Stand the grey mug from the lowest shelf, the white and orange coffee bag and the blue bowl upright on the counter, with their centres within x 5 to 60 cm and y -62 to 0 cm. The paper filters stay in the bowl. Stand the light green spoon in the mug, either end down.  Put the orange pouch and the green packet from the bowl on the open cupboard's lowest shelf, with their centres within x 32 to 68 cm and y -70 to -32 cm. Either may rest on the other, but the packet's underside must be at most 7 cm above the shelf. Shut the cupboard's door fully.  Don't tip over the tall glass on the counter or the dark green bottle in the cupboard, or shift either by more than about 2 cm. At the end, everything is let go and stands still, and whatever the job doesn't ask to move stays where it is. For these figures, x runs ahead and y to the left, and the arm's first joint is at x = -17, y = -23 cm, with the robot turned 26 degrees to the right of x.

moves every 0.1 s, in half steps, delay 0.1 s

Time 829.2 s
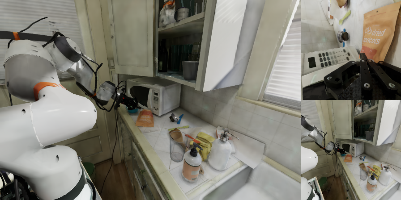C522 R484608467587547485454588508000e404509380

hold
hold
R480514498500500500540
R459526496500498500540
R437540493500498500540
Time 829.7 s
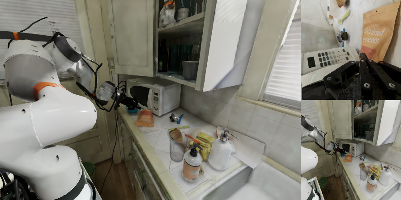C522 R483609468587548485453588508007e404510380

R424546490500498498533
R444554488502500496525
R472558487501502494516
R507548487501502494508
R531540493503502494500
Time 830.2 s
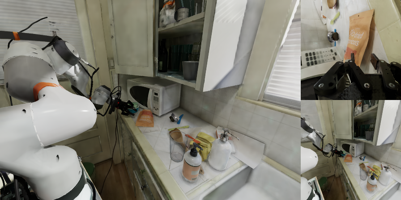C522 R473618466586549487451587506045e401512380

R542526497e499528510
R548514499
R550508499
R548506497
R544504495
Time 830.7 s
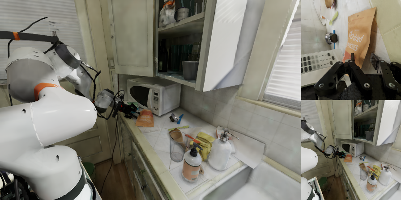C522 R481623464587548486453588506045e401517382

R542504495
R528502497
R516500500
R508498503
R504498504
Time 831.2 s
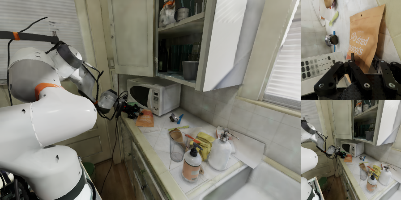C522 R486624463586548486452587508045e403517383

R504496504
R504496504
R504496504
R504498504
R502496504
R502498502
R500498502
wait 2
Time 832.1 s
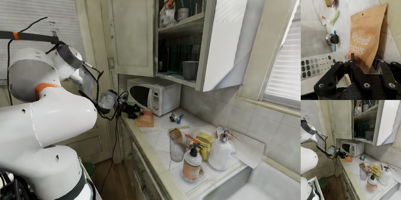C522 R487624463587547486453588507045e403517383

hold
R498498500500500500460
R498498500500500500460
R498498500500502500460
R498502500498502502466
